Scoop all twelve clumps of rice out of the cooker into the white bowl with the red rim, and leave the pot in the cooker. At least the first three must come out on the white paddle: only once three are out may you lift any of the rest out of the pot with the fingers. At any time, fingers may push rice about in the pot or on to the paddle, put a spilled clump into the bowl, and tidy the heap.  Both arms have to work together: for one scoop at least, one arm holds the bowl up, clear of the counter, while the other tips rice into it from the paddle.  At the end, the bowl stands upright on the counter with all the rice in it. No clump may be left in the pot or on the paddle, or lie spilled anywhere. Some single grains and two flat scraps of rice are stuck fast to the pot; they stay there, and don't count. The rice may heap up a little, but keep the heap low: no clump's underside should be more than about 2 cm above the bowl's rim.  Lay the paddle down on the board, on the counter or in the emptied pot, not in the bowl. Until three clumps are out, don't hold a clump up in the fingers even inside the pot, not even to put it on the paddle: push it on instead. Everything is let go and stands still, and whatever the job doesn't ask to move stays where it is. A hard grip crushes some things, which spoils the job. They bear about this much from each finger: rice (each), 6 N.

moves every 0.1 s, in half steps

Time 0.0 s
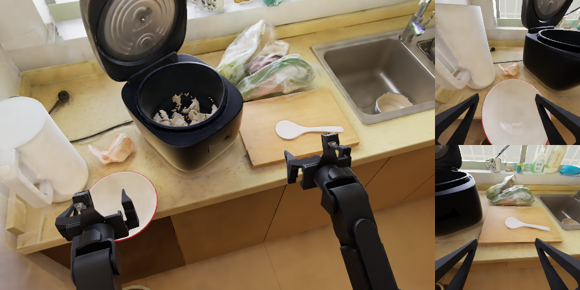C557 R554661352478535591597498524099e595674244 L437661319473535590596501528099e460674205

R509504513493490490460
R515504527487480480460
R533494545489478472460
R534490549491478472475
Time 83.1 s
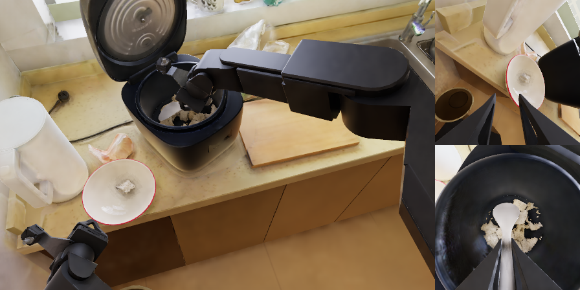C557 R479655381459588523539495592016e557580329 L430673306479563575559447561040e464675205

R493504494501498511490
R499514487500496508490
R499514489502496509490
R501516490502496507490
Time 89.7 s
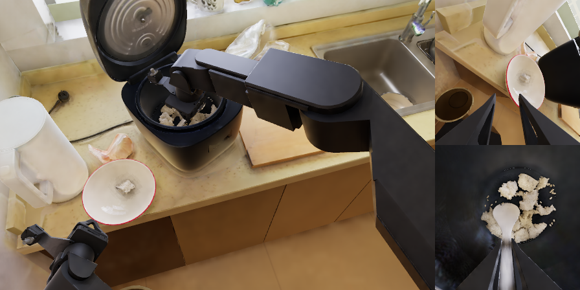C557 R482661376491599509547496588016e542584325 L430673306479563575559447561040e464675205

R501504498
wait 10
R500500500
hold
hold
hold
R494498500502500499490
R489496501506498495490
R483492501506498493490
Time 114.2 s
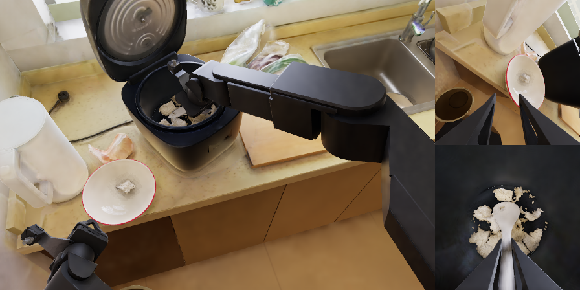C557 R482666385470592527569501573016e554592328 L430673306479563575559447561040e464675205

R492528493506490508490
R496522499504490507490
R496514501502492507490
R494510500504496507490
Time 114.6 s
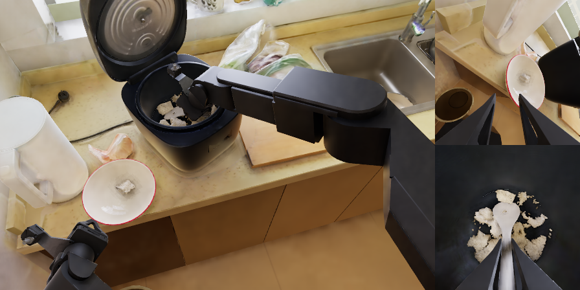C557 R481668386463588529564501577016e555594328 L430673306479563575559447561040e464675205

R494508500504498507490
R496502499503500505490
R496496501505502506490
R494494500506500508490
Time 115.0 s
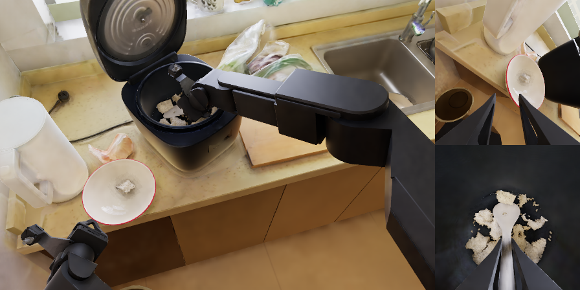C557 R480668386461586532564500577016e556595328 L430673306479563575559447561040e464675205

R494490500505498510490
R494492500502500507490
R496494501
R496494501
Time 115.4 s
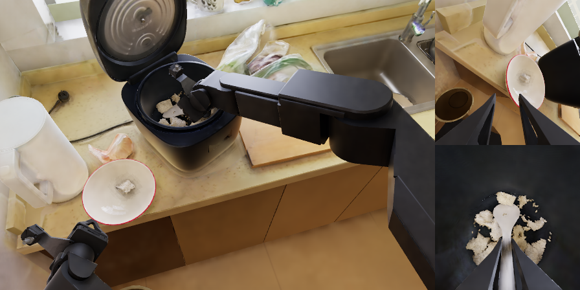C557 R480668386459585534563500577016e558595329 L430673306479563575559447561040e464675205

R496496501
R500500500500500500490
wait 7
R499488502501500502490
R497474503502500507490
R496468505507500512490
R498464506510500515490
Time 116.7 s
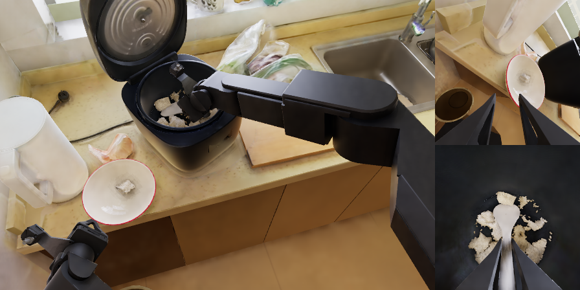C557 R480666386454581536564502577016e560595329 L430673306479563575559447561040e464675205

R501460504509500511490
R501458502505498504490
R499452504505498504490
R498442508507500504490
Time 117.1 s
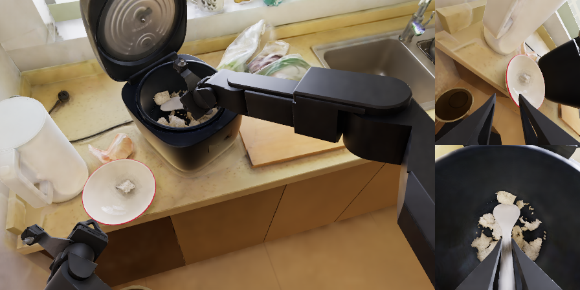C557 R481661386452579539564502577016e565594330 L430673306479563575559447561040e464675205

R495448503508498509490
R492458498509496511490
R496474499507498506490
R496482499
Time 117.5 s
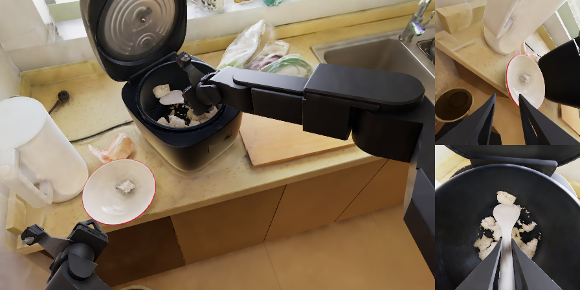C557 R481657386448575541564502577016e568592330 L430673306479563575559447561040e464675205

R492484500
R492484500
R492484500
R492484500
R491484502
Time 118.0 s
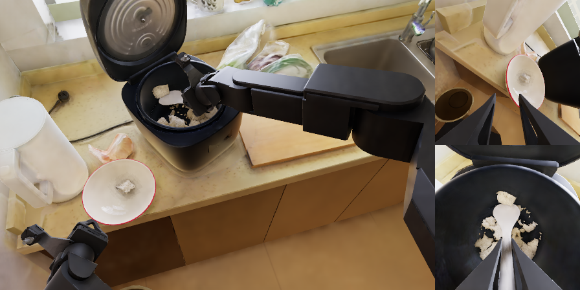C557 R481657386448575541564502577016e568592330 L430673306479563575559447561040e464675205

R493486502
R496492501
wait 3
R495498503
R492496506
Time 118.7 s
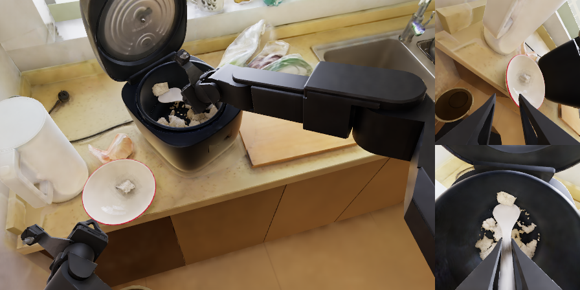C557 R480655386447574542564502577016e568591330 L430673306479563575559447561040e464675205

R490496507
R487496509
R486494511
R486494511
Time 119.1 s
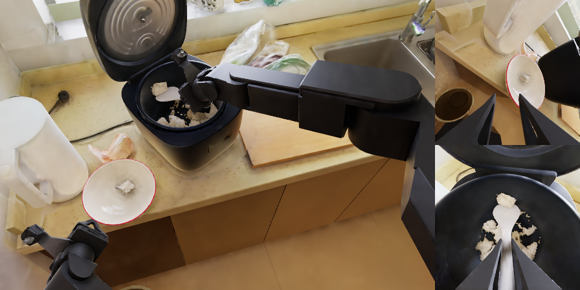C557 R479655387448574541563501578016e566591330 L430673306479563575559447561040e464675205

R490494507
R494496505
R495496503
R495496503
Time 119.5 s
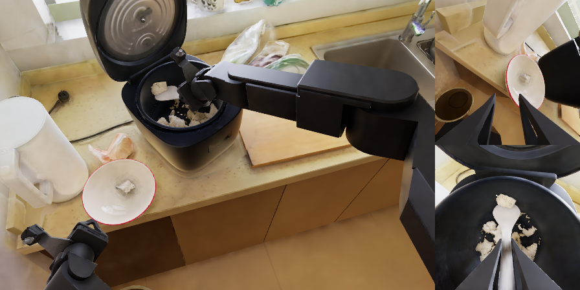C557 R478655388448574542563501577016e565591330 L430673306479563575559447561040e464675205

R495496503
R495496503
R500500500
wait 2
R501500498
R503500497
R506500495
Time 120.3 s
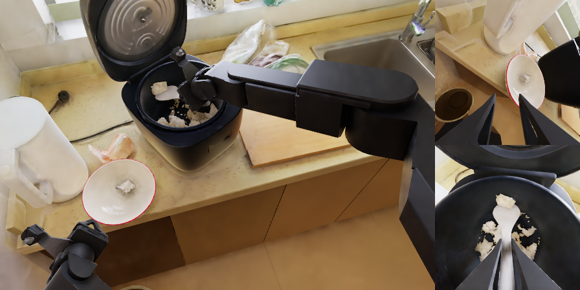C557 R478655388448575542564501577016e565591330 L430673306479563575559447561040e464675205

R507502496
R507500496
R507502496
R507502498
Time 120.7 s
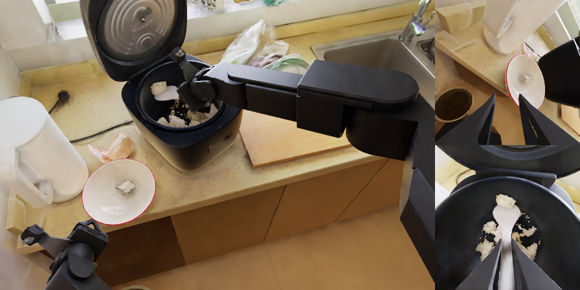C557 R478655388448574542564501577016e565591330 L430673306479563575559447561040e464675205

R509502498
R509502498
R514500496501500502490
R519500493503500505490
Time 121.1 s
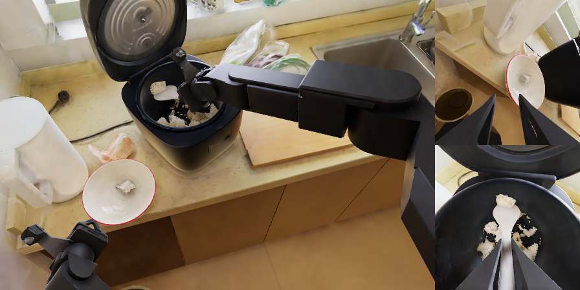C557 R478654387446573543563502577016e567591330 L430673306479563575559447561040e464675205

R521496493505500510490
R519496491509500513490
R519494485509500513490
R516492482509498513490
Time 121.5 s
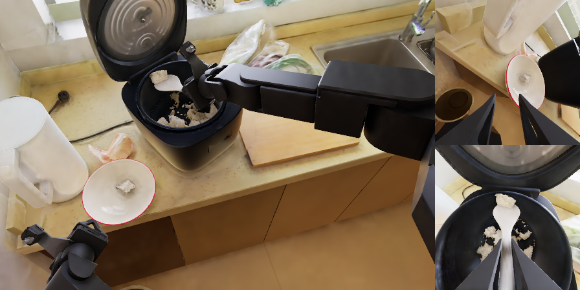C557 R481647387439562549564501577016e575591331 L430673306479563575559447561040e464675205

R515500477510498515490
R516506480513500518490
R520510475514498523490
R522508473516498525490
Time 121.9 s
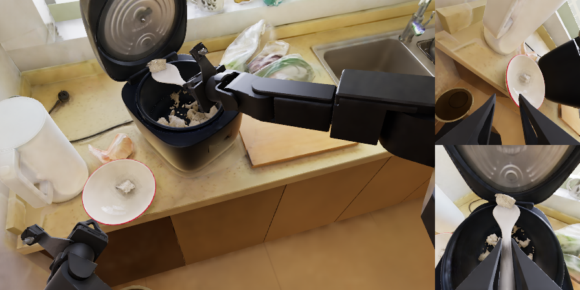C557 R482641386430543557563501578016e582594330 L430673306479563575559447561040e464675205

R521516479507500512490
R513526485e516528494
R503522490e505520497
R505524491
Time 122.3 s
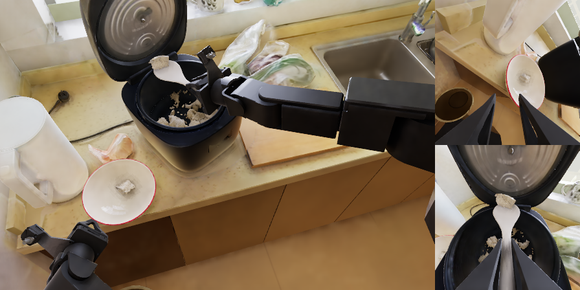C557 R484640385428538558563501577016e586597329 L430673306479563575559447561040e464675205

R505528491
R505528491
R506522493
R505514497
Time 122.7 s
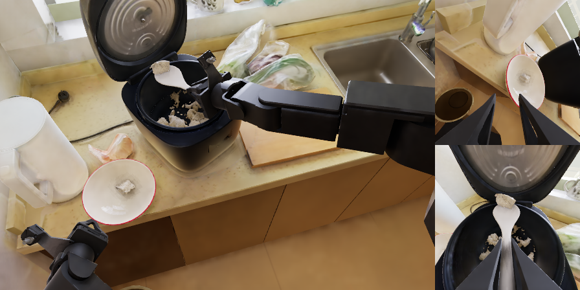C557 R484643384428539558563502577016e586598329 L430673306479563575559447561040e464675205

R504506499
R504504501
R504502501
hold
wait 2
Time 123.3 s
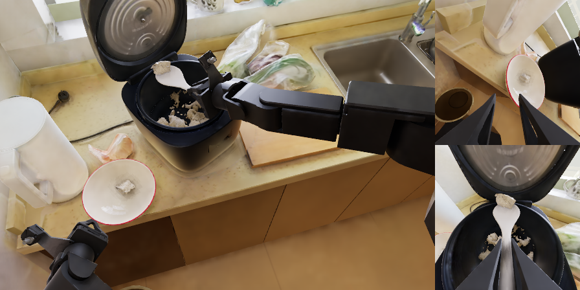C557 R484643384429539558563502577016e586599329 L430673306479563575559447561040e464675205

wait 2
R489496468501492502490
R477492435505482506490
R462494400505478506490
R457498383501478502490
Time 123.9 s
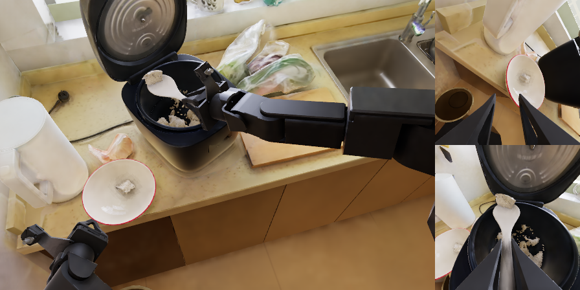C557 R481643372423537552556501583016e588600329 L430673306479563575559447561040e464675205

R448500370499476502490
R446500370501478502490e487536496
R446516372499480502490e473550492
R437532365494482505490
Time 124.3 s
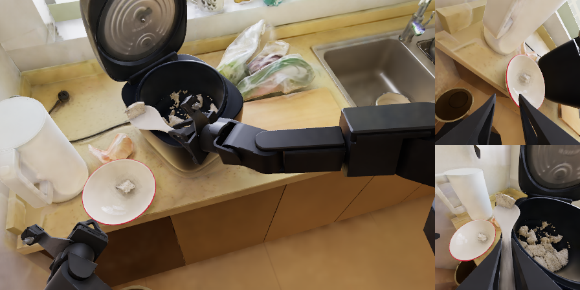C557 R474646350418537544548501588016e586606327 L430673306479563575559447561040e464675205

R438544378498484501490
R445560388498488499490
R452576399497492497490
R452582399495492496490
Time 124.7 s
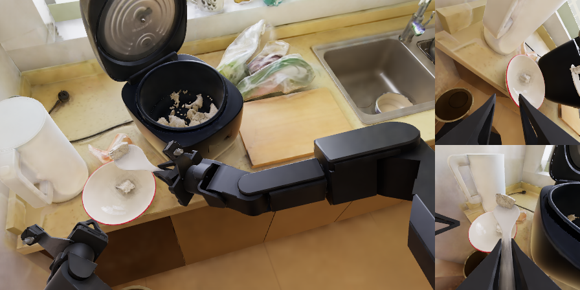C557 R466659332417539540543501590016e577616325 L430673306479563575559447561040e464675205

R455574410496490493490e443564473
R459574426493492488490e447554474
R473574465487496473490
R480568490483494460490
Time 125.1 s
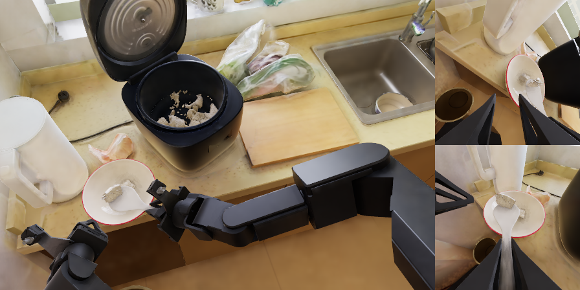C557 R462676317422555530538504592016e568624322 L430673306479563575559447561040e464675205

R477524508479496458490
R469486520479502458490
R462464516473508465490
R455458510467514470490e433460501
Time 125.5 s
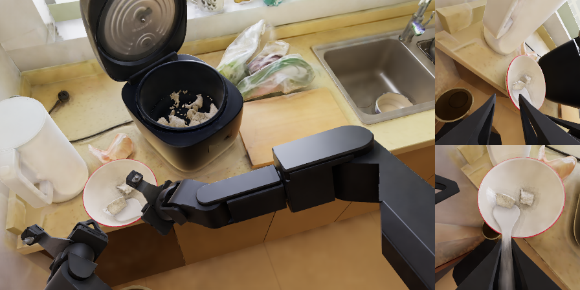C557 R459677317444581515543513590016e557616324 L430673306479563575559447561040e464675205

R452452509466518474490e435468496
R449450512463520477490
R447444518465526484490
R448446522468534487490
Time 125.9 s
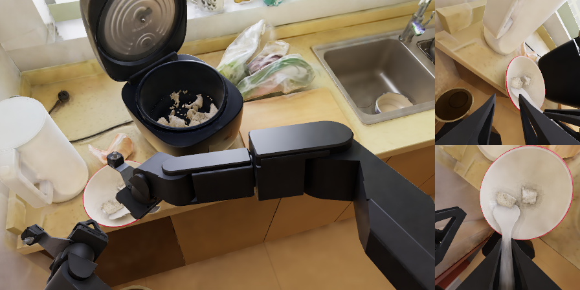C557 R454672317460592499557526578016e547611323 L430673306479563575559447561040e464675205

R453444518466534488490
R452436522468534489490
R461398526490520493490
R474368524508506494490
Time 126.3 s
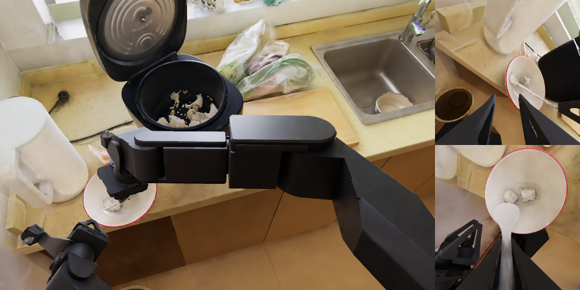C557 R449660320470594487576532557016e538603321 L430673306479563575559447561040e464675205

R482348518514496496490
R479346507514492496490
R495362509514490494490
R516372523517490492490
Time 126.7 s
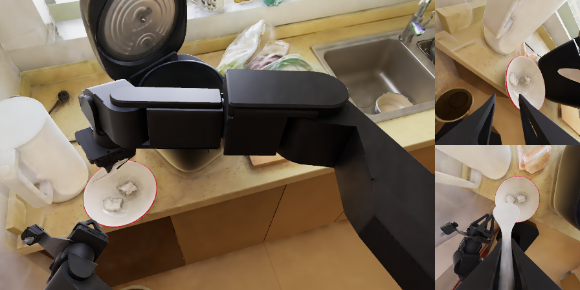C557 R449637324475596491575525561016e536584322 L430673306479563575559447561040e464675205

R554408549517492490490
R585438573518494489490
R606462587518498487490
R601464581518496489490
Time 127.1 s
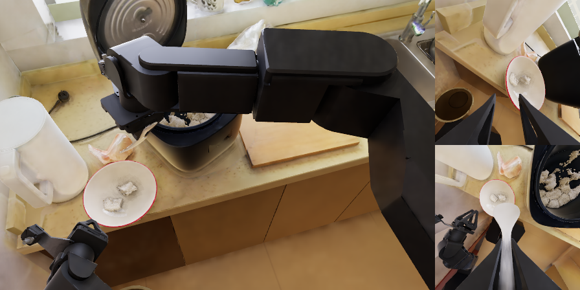C557 R464625335483599499574513566016e547571325 L430673306479563575559447561040e464675205

R596460572518494489490e574424503
R597460574518496489490e571422498
R562464551515498490490
R521478521507500498490
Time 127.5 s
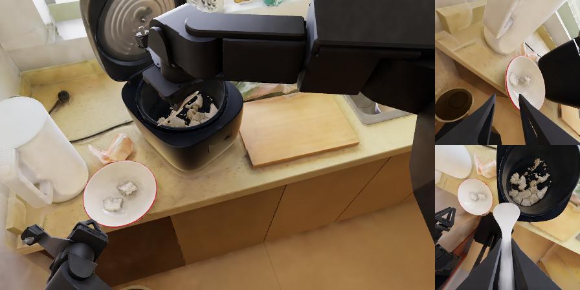C557 R482619348490599507573502569016e561561326 L430673306479563575559447561040e464675205

R493492496
R491492495
R491492495
R491492495
R491492495
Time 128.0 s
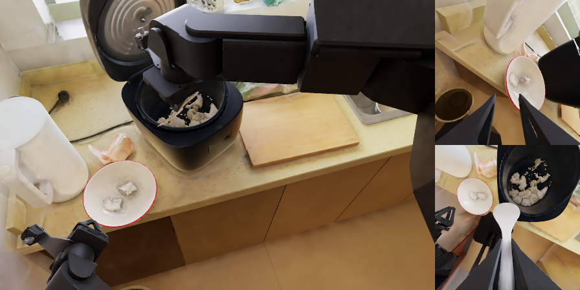C557 R482619348490599507572502569016e561560326 L430673306479563575559447561040e464675205

R492492498
R496494501
R499496502
hold
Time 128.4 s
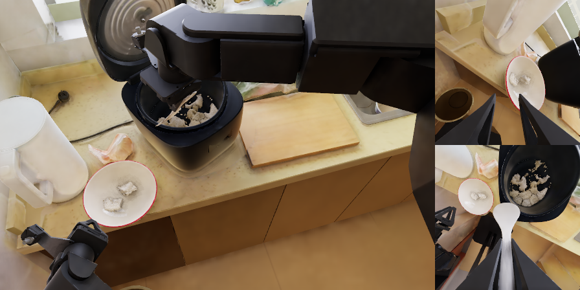C557 R481618348490599508572501570016e560560326 L430673306479563575559447561040e464675205

hold
R503516526509520505490
R508534552518542509490
R511554555516548511490
R510572551512546510490
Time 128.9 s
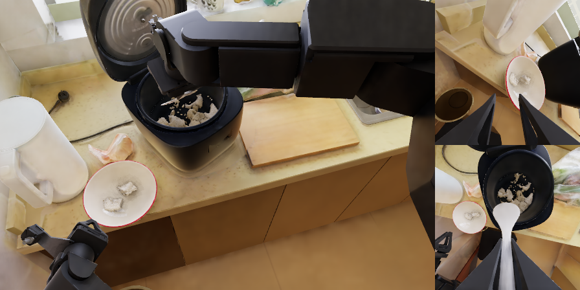C557 R483620357488596524586498551016e559562327 L430673306479563575559447561040e464675205

R502582544512546510490
R498578543513548512490
R491588533513548512490
R488600528513548512490
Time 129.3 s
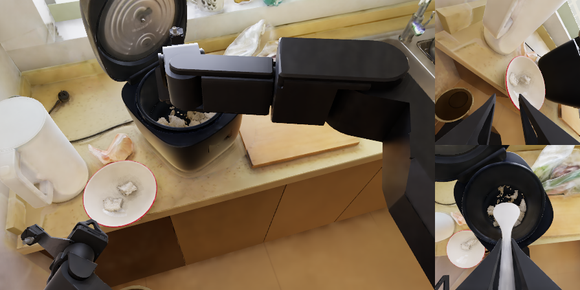C557 R482635369493589545599501515016e552579327 L430673306479563575559447561040e464675205

R483612522511548514490
R484616520509550513490
R496590513490532507490
R505564506472512504490
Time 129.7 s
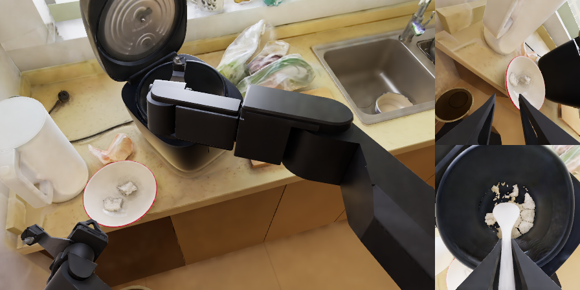C557 R477652371497588547599508493016e542598324 L430673306479563575559447561040e464675205

R521530527479506502490
R524524534479508500490
R522518523488508499490
R516508515497508497490
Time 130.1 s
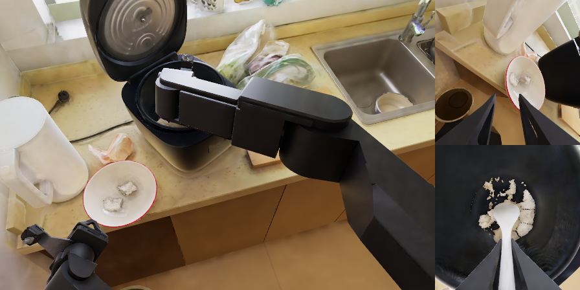C557 R480656375497593538599507489016e542596324 L430673306479563575559447561040e464675205

R504504501
hold
hold
hold
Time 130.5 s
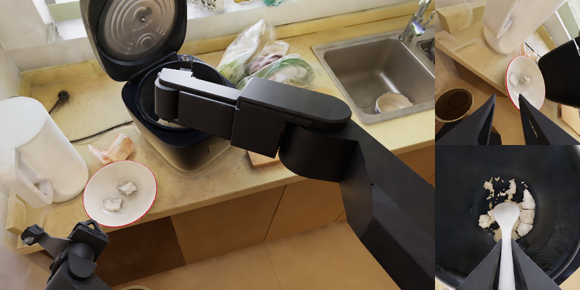C557 R480656375498593537599507489016e541596324 L430673306479563575559447561040e464675205

hold
hold
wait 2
R503504505
R505506510503500497490
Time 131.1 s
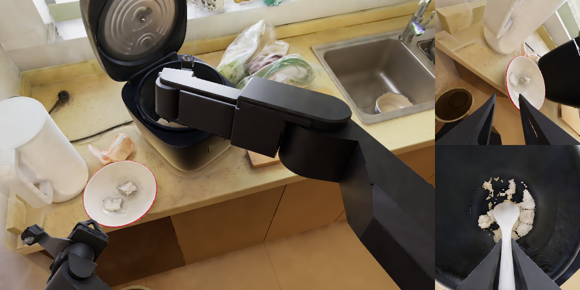C557 R481657376498593537599507488016e541596324 L430673306479563575559447561040e464675205

R506506508
R504508507
R504508507
R508510507499500502490
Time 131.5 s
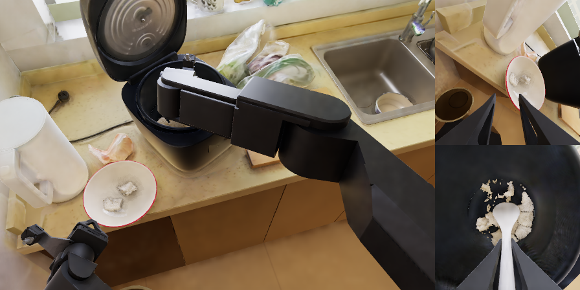C557 R481657377499593538599506489016e541596324 L430673306479563575559447561040e464675205

R510510509496500505490
R514510510492500506490
R523512515490504507490
R529510521492506506490
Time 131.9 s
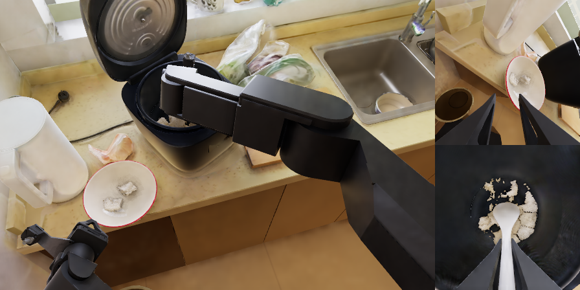C557 R481658378494594535599510491016e542596324 L430673306479563575559447561040e464675205

R529508521490504507490
R525508520488504507490
R527508522488504507490
R527510520490506505490
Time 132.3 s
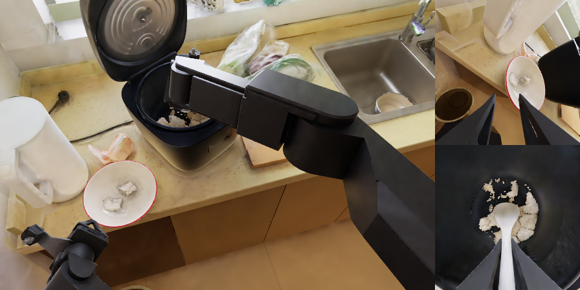C557 R482657380489595528599514491016e544595325 L430673306479563575559447561040e464675205

R528514519488506505490
R530518519486506504490
R530522519487506502490
R525520514492506500490
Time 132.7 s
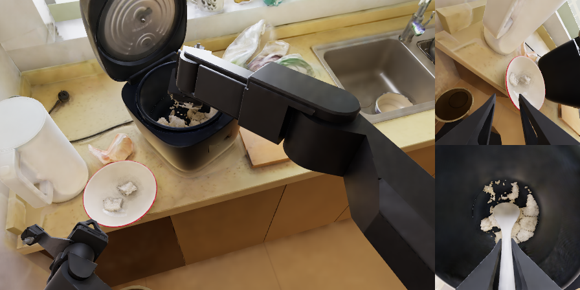C557 R483657383485596522598518491016e544593325 L430673306479563575559447561040e464675205

R500500500500500500490
R500500500500500500490
hold
R504504501
R502506499
R505500504497504497490
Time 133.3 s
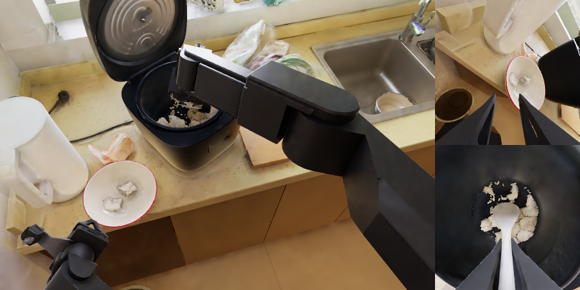C557 R483656383485597521598517490016e543593325 L430673306479563575559447561040e464675205

R504496507495508496490
R510498509497510497490
R513506506501508498490
R519508507
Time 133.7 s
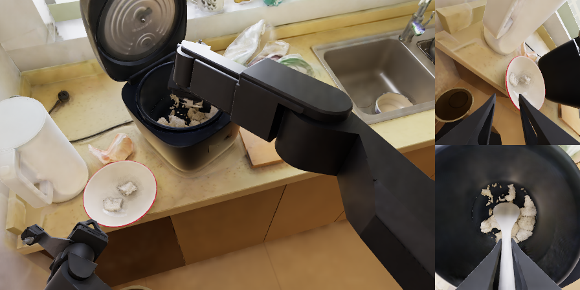C557 R483655384488597521598516485016e540591324 L430673306479563575559447561040e464675205

R519508506498504499490
R519510506
R519510507
R517508507
R517508505
R517508505
R515508506
